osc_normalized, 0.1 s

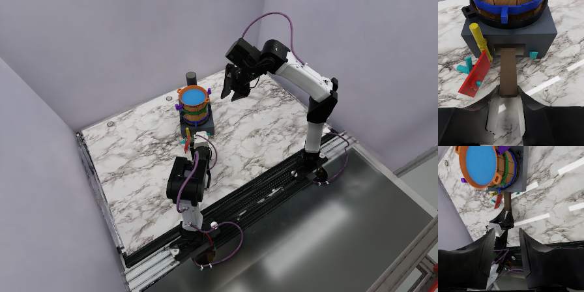R 324 -56 321, 58 15 -80, -35 -84 -41, 42. L 334 90 50, 89 -38 -26, -40 -92 0, 28. Camera -183 311 940, 45 -29 -85, -54 -84 0

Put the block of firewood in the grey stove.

[0.000, 0.000, 0.000, 0.000, 0.000, 0.000, -0.02, 0.012, -0.006, 0.000, 0.000, 0.000, 0.000, 0.62]
